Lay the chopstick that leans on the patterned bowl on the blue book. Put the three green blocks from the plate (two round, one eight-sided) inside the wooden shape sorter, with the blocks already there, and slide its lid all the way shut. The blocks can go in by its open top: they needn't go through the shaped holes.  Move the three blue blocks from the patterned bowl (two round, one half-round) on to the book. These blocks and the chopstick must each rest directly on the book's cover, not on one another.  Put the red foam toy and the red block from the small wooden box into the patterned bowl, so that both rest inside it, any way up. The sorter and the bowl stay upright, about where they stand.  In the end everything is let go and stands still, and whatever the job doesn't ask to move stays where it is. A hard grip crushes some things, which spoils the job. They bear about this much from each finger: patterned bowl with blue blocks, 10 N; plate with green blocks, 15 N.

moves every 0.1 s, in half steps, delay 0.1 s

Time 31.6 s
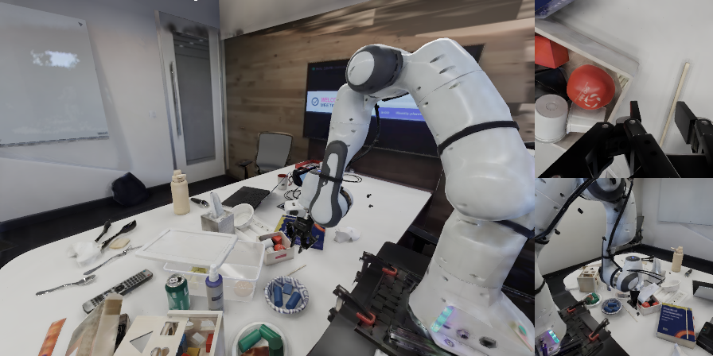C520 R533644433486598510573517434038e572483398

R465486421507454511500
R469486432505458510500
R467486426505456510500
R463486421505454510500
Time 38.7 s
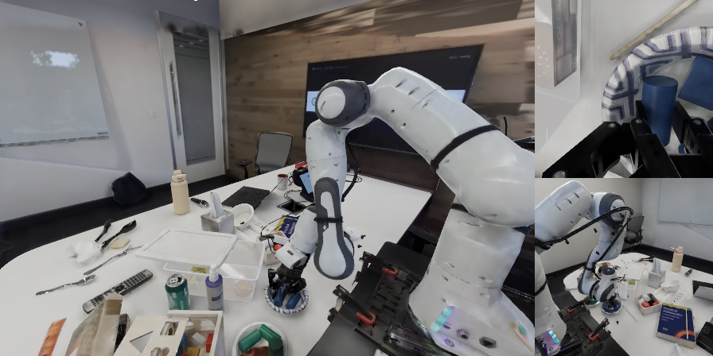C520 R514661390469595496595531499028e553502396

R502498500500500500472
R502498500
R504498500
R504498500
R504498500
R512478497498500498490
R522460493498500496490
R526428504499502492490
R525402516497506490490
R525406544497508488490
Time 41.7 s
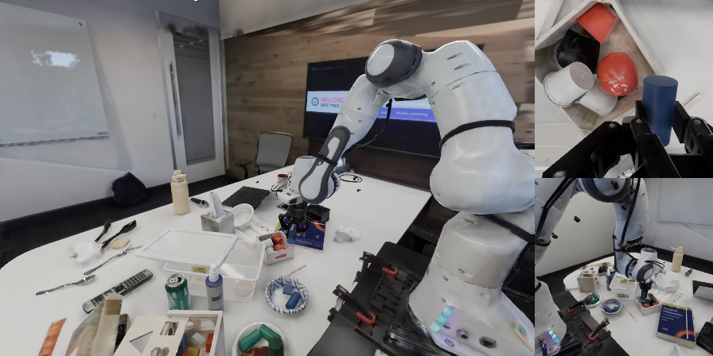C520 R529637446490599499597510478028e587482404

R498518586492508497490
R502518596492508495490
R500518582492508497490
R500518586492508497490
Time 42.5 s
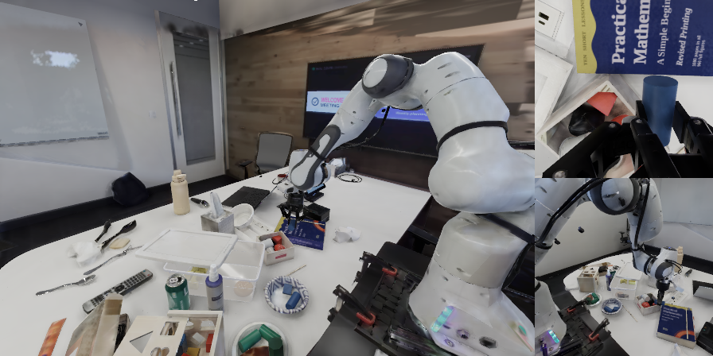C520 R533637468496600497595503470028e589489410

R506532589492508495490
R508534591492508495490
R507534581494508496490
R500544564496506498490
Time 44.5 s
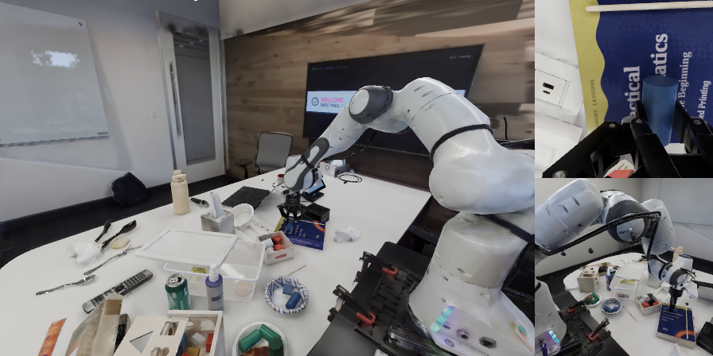C520 R534648486499600495593499464028e586506417

R498508506
R498502504
hold
R500496500
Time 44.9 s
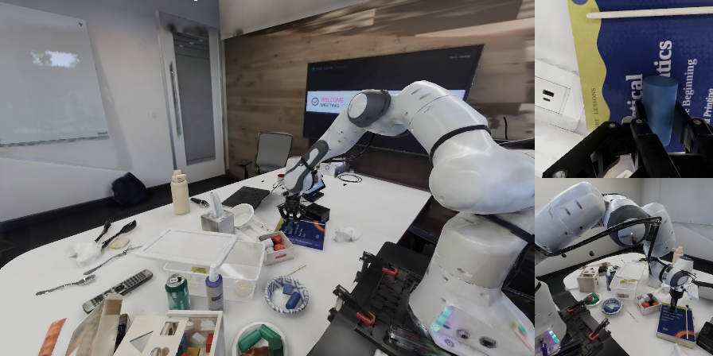C520 R533650487499600496593500464028e586508418

R500496498
R502496496
R502496496
R502496496
R502496496
R502496496
R502496496
R502496496498500500514
R502496496498500500514
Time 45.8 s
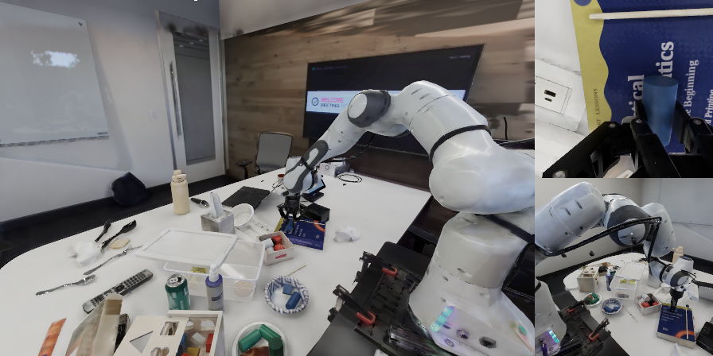C520 R533650487499600496593500464028e586508418

R502496496498500500514
R502498496500500500505
R502498496
R502498496
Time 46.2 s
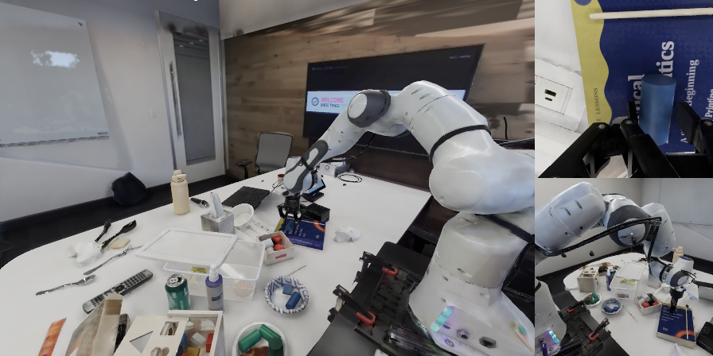C520 R533650487498600496593500464042e586508418

R502498496
R502498496
hold
hold
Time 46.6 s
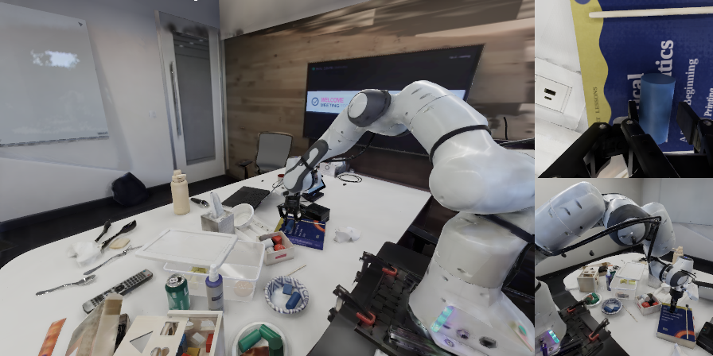C520 R533650487499600496593500464041e586508417

hold
R505482492498500500500
R507464484496500498500
R495456460500498500500
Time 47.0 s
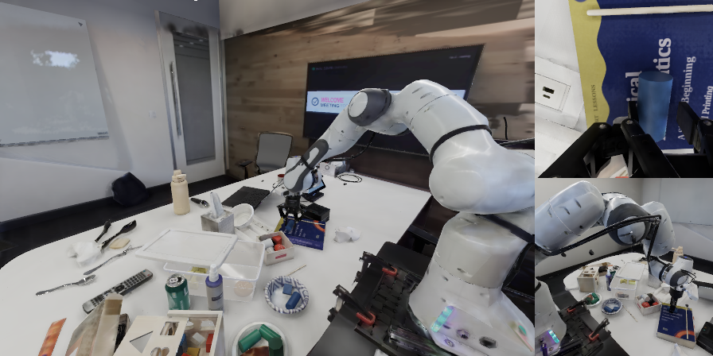C520 R534649486499600495593500464041e586506417

R482456435506496500500
R477464428506498500500
R476474414506498500500
R482482409506498498500
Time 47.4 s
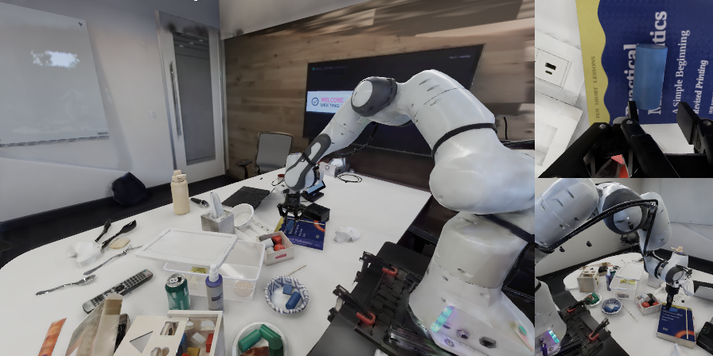C520 R531644478498600497594501466041e585498414

R488486403506496496500
R497490430506498494500
R497488430508498495500
R495488429508496495500
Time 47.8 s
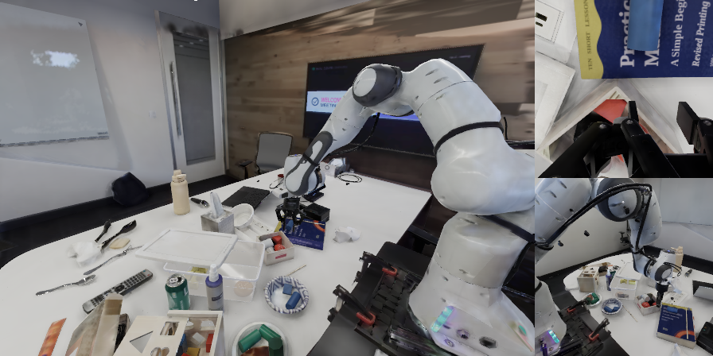C520 R529643466498600497595501468041e583492410

R492488417508496495500
R492490437506496496500
R490488433508496497500
R489488431508496497500
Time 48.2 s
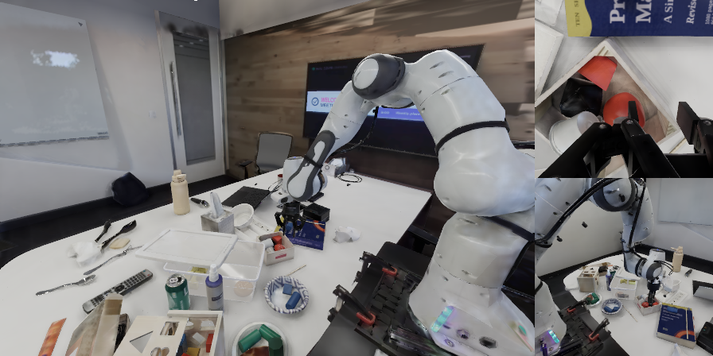C520 R528642453500600499595500470041e580487405

R487488419508496497500
R488490437506496496500
R486490435508496497500
R486490433508496499500
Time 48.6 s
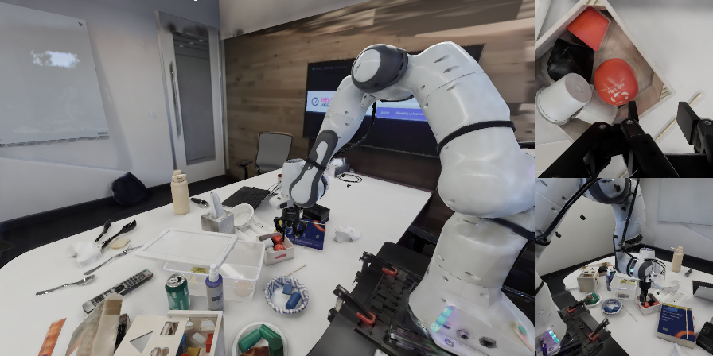C520 R527641443501600500596499471041e577483401

R485490421508494499500
R486492439506496498500
R484490435506496498500
R482490433508496499500
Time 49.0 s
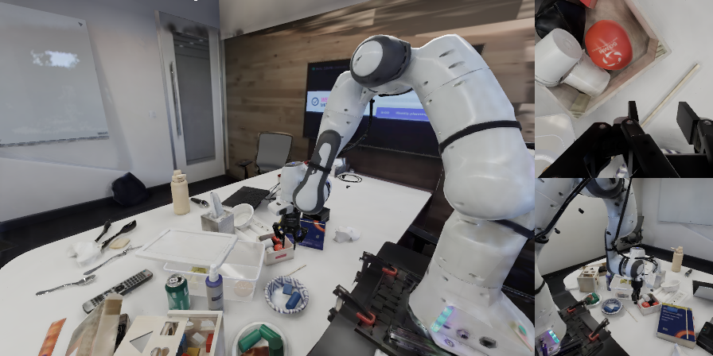C520 R526641432502600501596499473041e573480395

R481492423508494499500
R482492439506494498500
R480494435506494498500
R480494433508494499500
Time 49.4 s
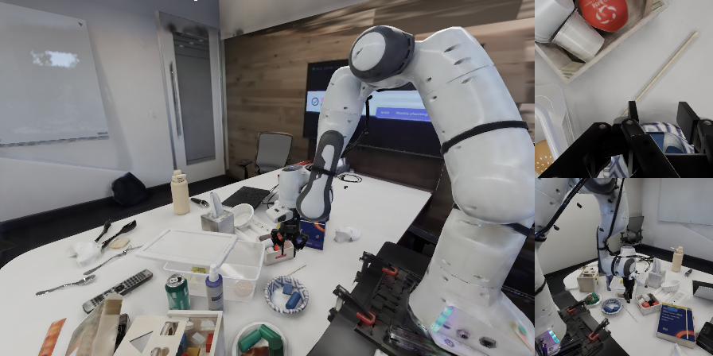C520 R525640420503600503597498474041e568477389

R481496425508494499500
R482496439506496500500e474492462
R482498443506496500500
R485498455506496500500
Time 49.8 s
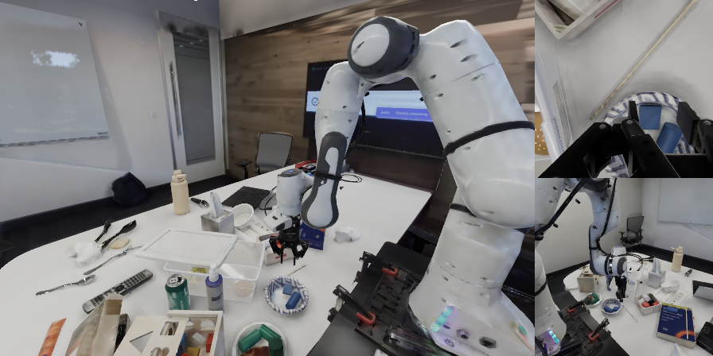C520 R523640409504600505597497476041e563476383

R487502461506496500500
R484502463504496500500
R484502469504496500500
R483500479
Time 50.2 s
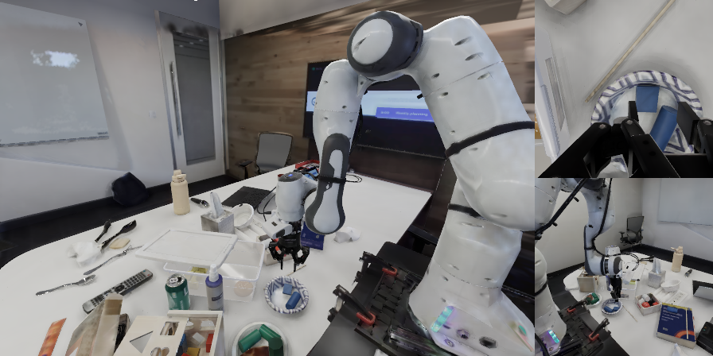C520 R523640402505600506597497477041e561475379

R487502485
R491504489504496500500
R493506489
R493508487502496498500
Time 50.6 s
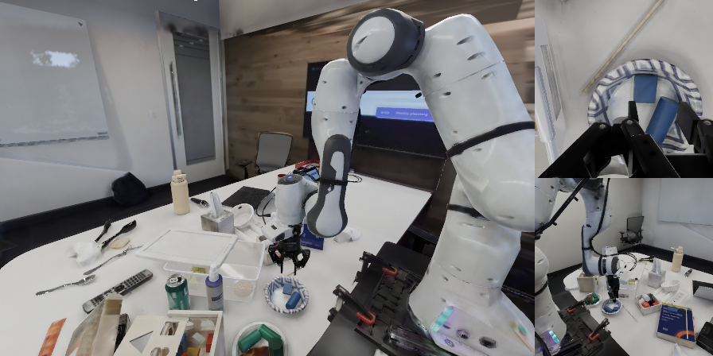C520 R523641399505600507597496478041e559475376

R491508485
R491508489
R488506495
R488506499
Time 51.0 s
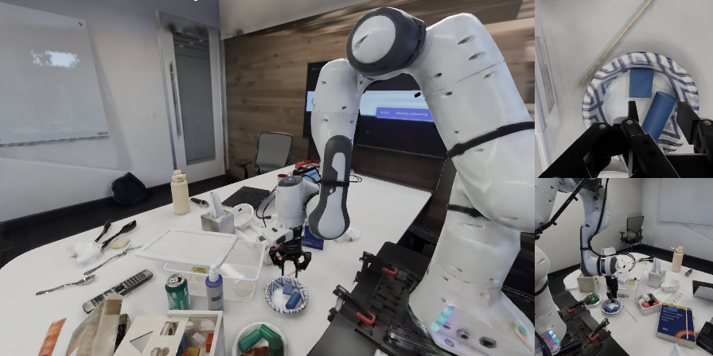C520 R524641397506600506597495478041e558475375

R486506503
R486506505
R486506505
R486506505
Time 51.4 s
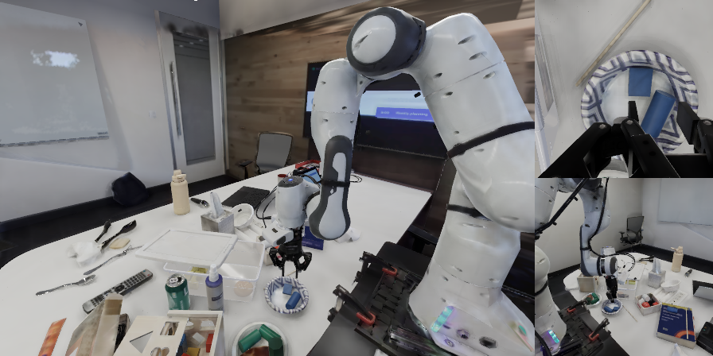C520 R524641396506600507598495478041e558475375

R488506505
R490506505
R494508504
R498508502
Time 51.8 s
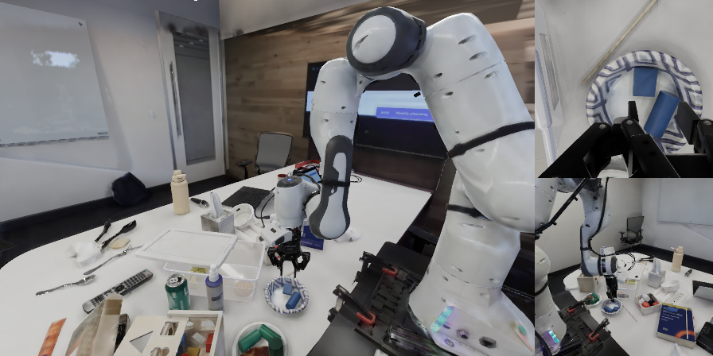C520 R522641397505600508598496479041e558475375

R500508502
R502506500
hold
hold
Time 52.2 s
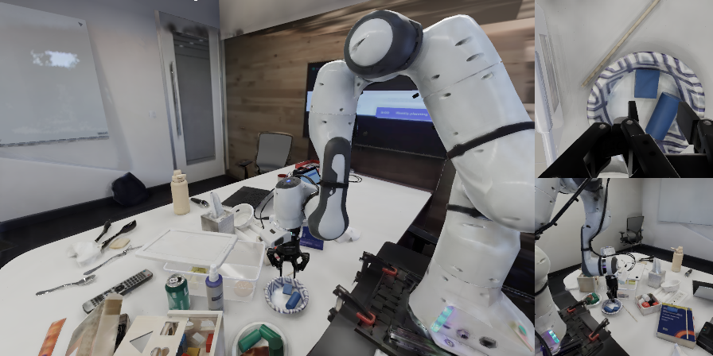C520 R522642397506600507598496479041e557476375

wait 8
R502520500498496496500
R506542498495494492500
R504564504495492490500
R499576508495490490500
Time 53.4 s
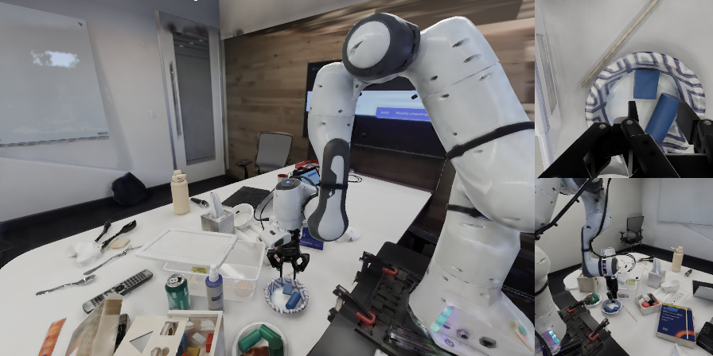C520 R523645397507600507598494480041e555478377

R495576510497490492500
R495558508496492494500
R493548508498494496500
R491540509
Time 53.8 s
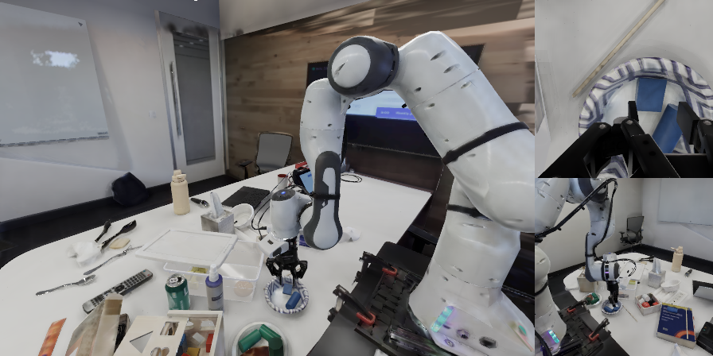C520 R523653398510599506598491482041e551485379

R491536509500494500500
R493530508
R498528504
R502526500
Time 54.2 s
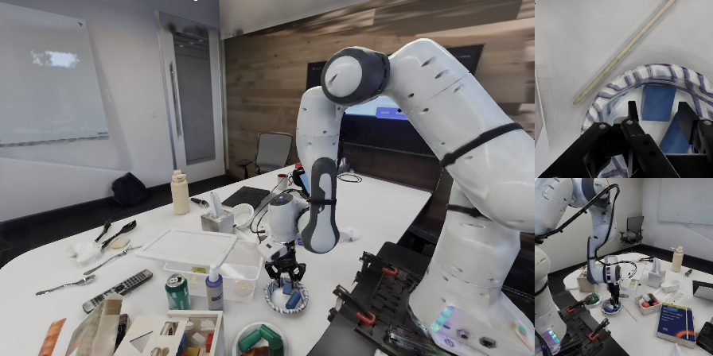C520 R522656399510599506598491483041e549488380

R506526496498496498500
R508526497
R506522496
R502518498
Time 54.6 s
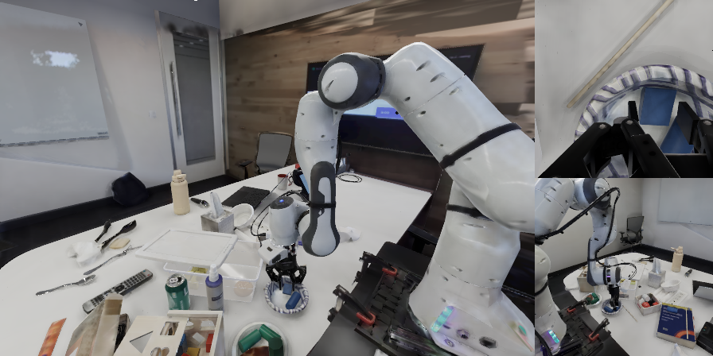C520 R523659398511599506598490483041e548490380

R500512500
R498510500
R498508500
R498508500
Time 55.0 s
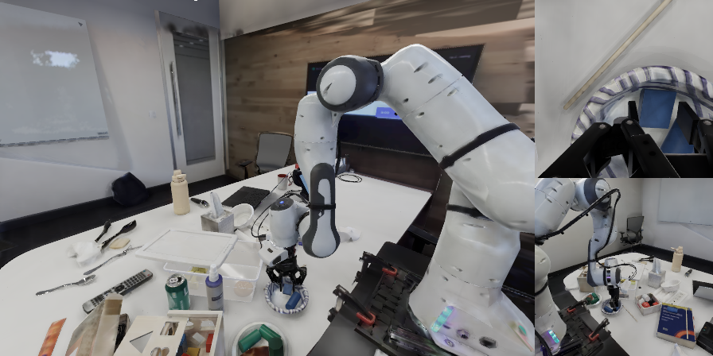C520 R523660398511599506598490484041e547491381

R500508500
R500506500
hold
hold
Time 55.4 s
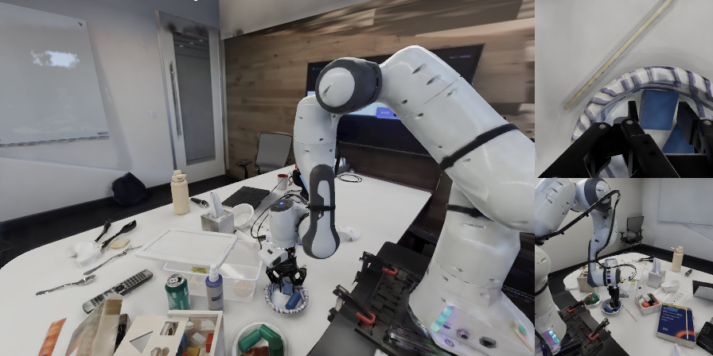C520 R523661398511599506598490484041e547492381

hold
hold
hold
R500498500500502500460
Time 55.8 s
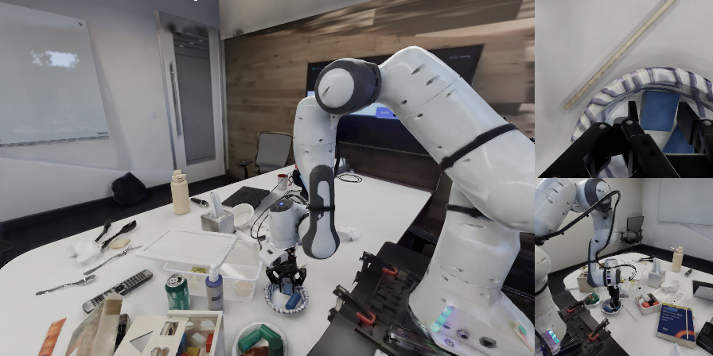C520 R523661398511599506598490485041e547493381

R500498500500502500460
R500498500500502500463
R500498500500502500471
R500498500500502500471
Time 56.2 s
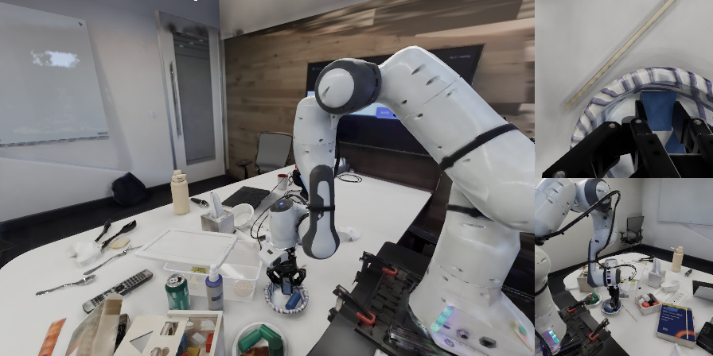C520 R523661398511599506598490485029e547492381

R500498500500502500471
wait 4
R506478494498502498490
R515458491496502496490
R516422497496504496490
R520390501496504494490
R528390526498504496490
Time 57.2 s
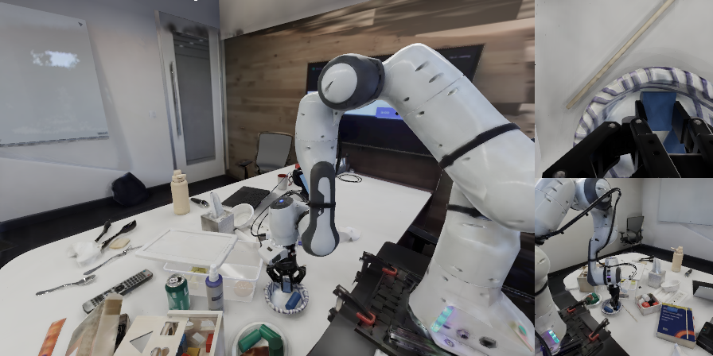C520 R523656399511599505598490483027e551488382

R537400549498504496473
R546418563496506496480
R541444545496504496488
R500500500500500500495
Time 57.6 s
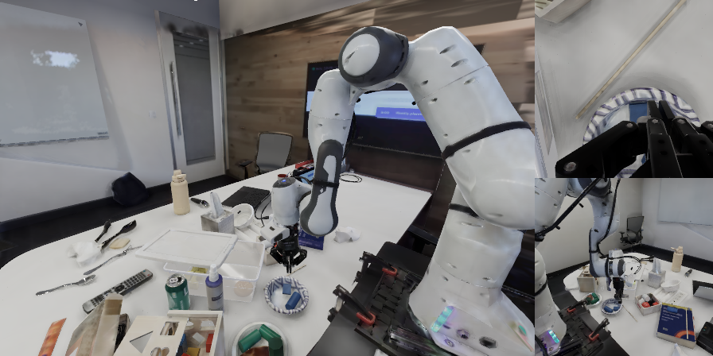C520 R526644409511599505597491479001e560479384

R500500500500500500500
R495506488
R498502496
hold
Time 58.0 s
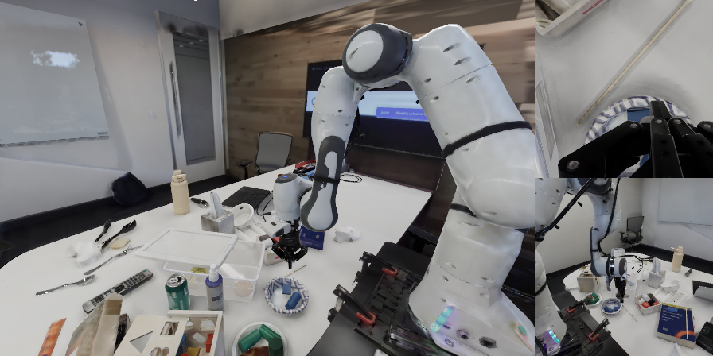C520 R526644409510599505597491479001e562478384

hold
R505486490498500498500
R507468480496498496500
R501474462494494494540
R497480450495490492540
R496488444495486490540
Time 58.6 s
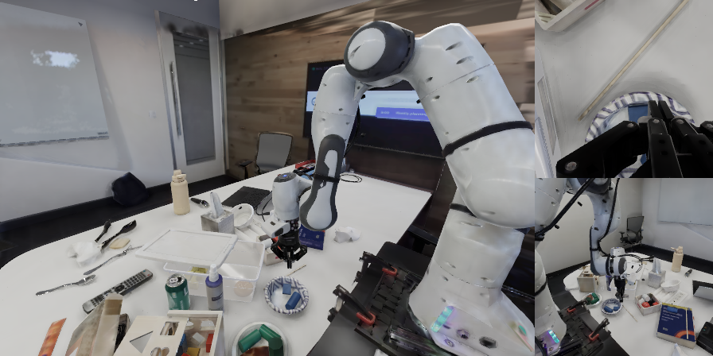C520 R525643408511599505597490480009e562477384

R498494448495486490532
R499496456495488492522
R502496468497492492513
R502498476496492494500
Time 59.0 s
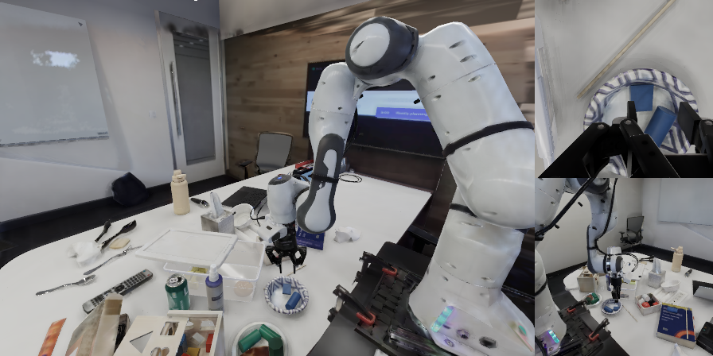C520 R523643401513599503598488485045e561477382

R499500480498492494500
R495500480498492496500
R493502480498492496500
R491504479498492496500
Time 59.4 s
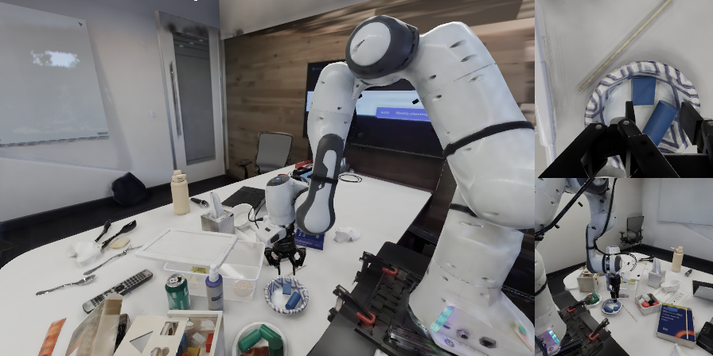C520 R522643399513599503598488487046e561477382

R493504483498492496500
R495504488498494496500
R499506492498496496500
R500506494498496496500
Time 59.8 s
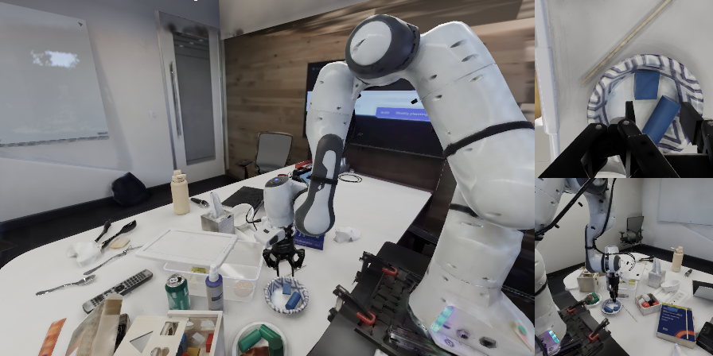C520 R520643398513599504599488489046e560477381

R500506494498496496500
R500504494498496496500
R500504494
R498504496
R498502498
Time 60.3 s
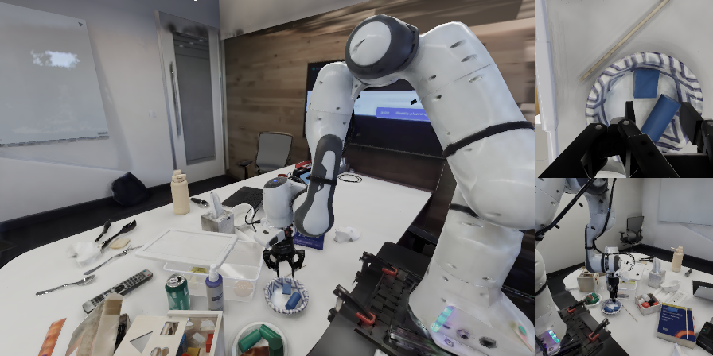C520 R521643397514599503599486490046e560477381

hold
hold
hold
hold
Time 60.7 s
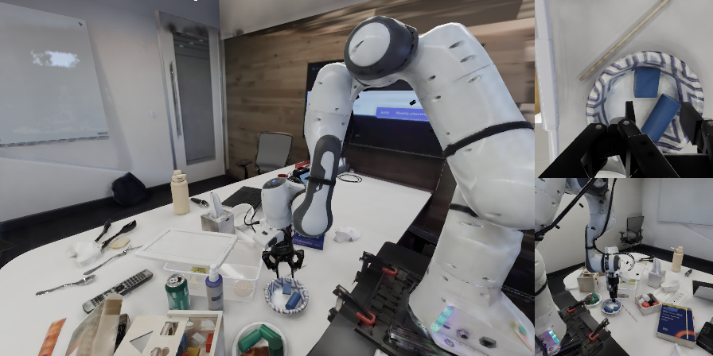C520 R520643397515599503599486491046e559478381

hold
R498516506502502506500
R491532509501502512500
R493556510501502516500
R497570510501502518500
R502574506501502516500
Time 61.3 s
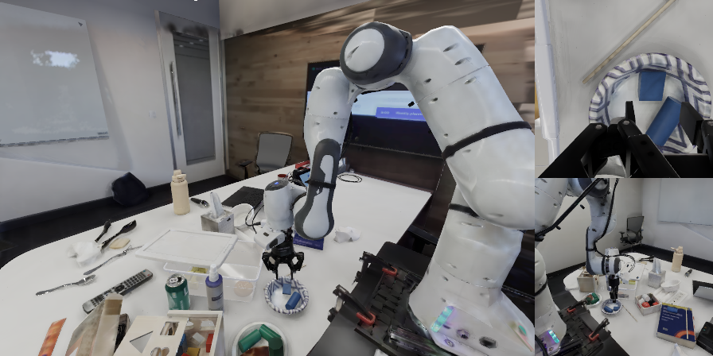C520 R520648398510599502599490490046e557481382

R500556504503502512500
R498546504503502508500
R494536504504500506500
R494530504504500506500
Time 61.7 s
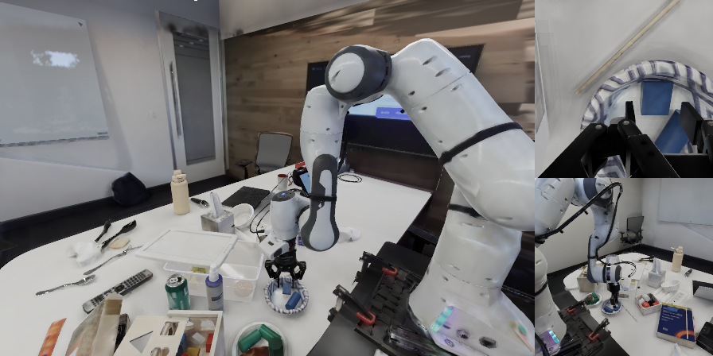C520 R521656398508600502599493489046e552488384

R494524504502500506500
R500522502
R502520500
R504518500502502504500
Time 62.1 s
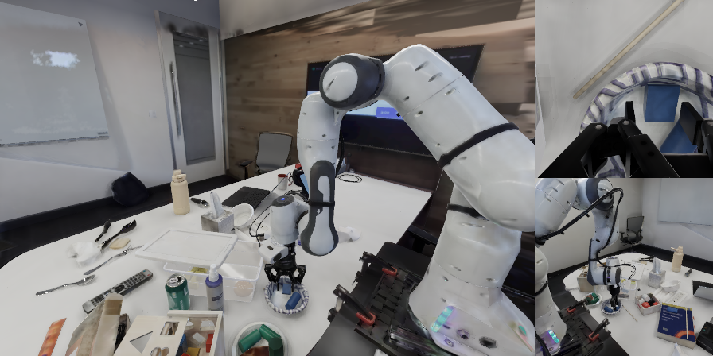C520 R521659398507600502599493489046e550491384

R504518498
R502516498500500502500
R500510498
R498506500
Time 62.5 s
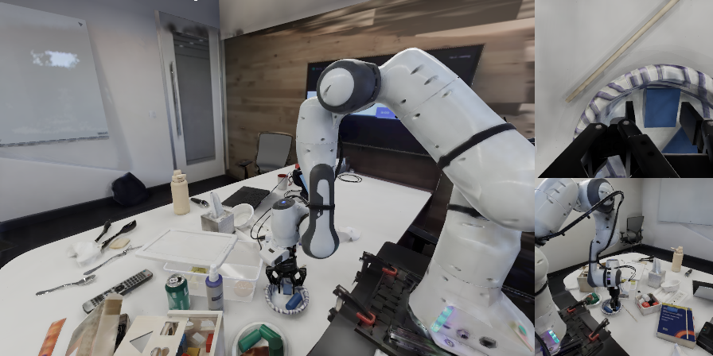C520 R522661397508600502599492489046e549493384

hold
hold
hold
hold
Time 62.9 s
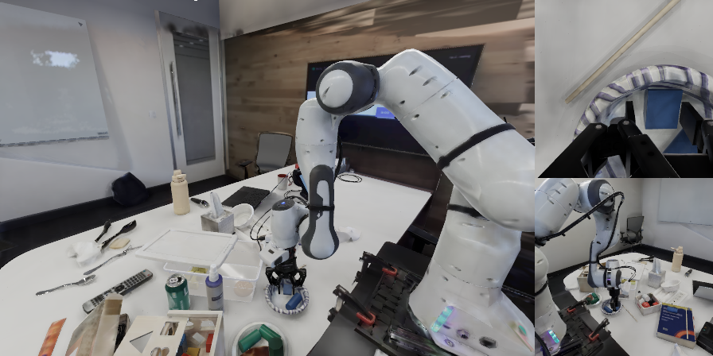C520 R522662397508600502599492489046e548493384

hold
hold
hold
hold
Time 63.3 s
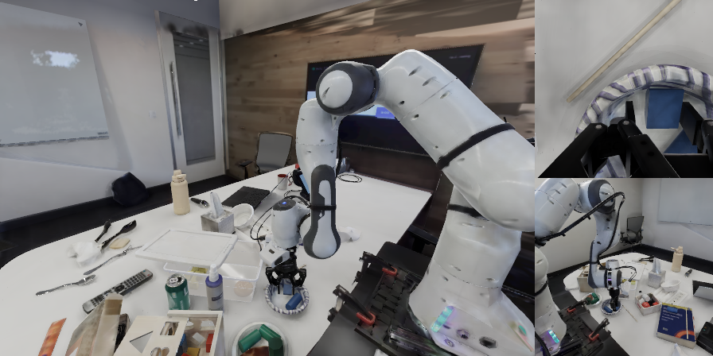C520 R522662397507600502599493489046e549494385

hold
hold
hold
R500498500502500500460
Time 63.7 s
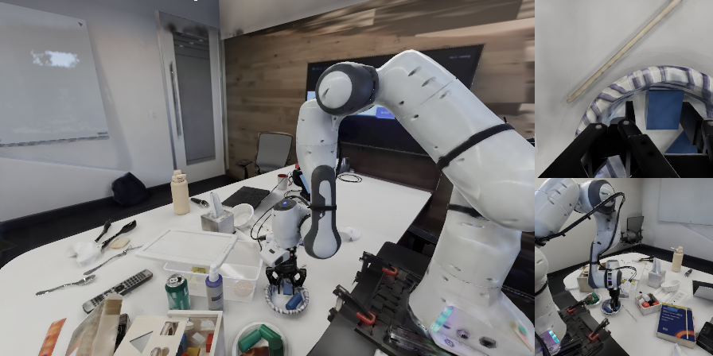C520 R522662397507600502599494489046e549494385

R500498500502500500460
R502500498502500500460
R502500496500500500468
R502500496500500500471
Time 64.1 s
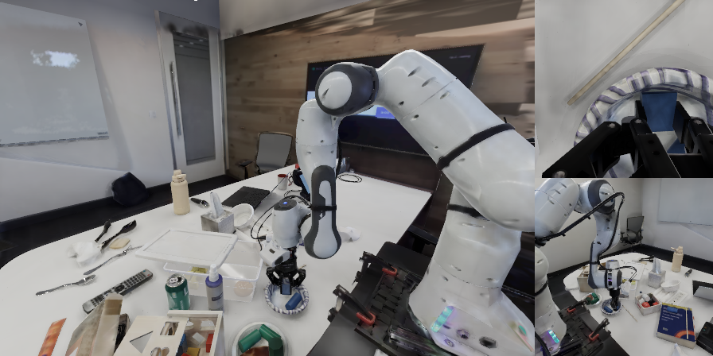C520 R522662398506600502599494489029e548494385

R502500496500500500471
R502500496500500500471
R502500496
hold
